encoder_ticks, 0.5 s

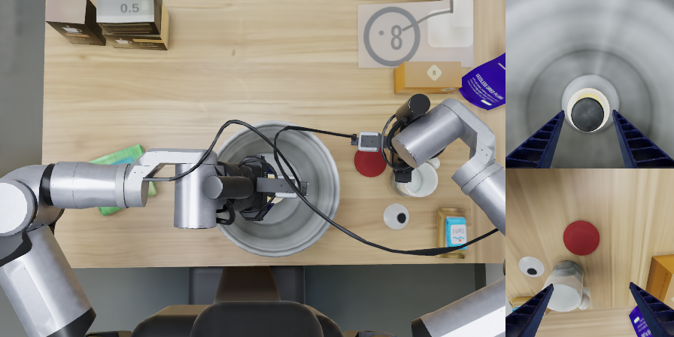R joints -89 -83 93 -98 -93 71 -138, 376 -377 154, 0 -8 -100, 100 -9 1, 103. L joints -92 51 -71 -119 91 57 90, 281 -72 236, -2 -52 -85, -100 3 0, 65. Camera 278 -12 1111, 5 -2 -100, -1 -100 2
1031,1106,3110,934,989,2853,473,103,1002,2625,1239,695,3080,2697,3076,65

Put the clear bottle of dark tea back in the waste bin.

1031,1106,3110,934,989,2853,473,103,950,2762,1351,677,3274,2789,3163,70
